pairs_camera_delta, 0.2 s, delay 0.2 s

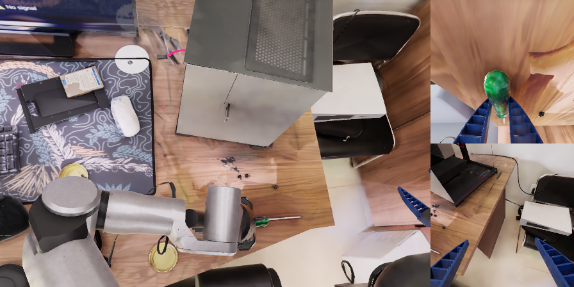R 484 94 759, -46 -54 70, 88 -37 29, 102. L 89 212 847, 27 24 93, -11 -95 28, 23. Camera 866, 16 -29 -94

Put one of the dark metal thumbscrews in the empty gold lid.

L: position x=-1 y=+1 z=+1 rotation rx=+0.2 ry=+0.0 rz=+0.1 grip=+19
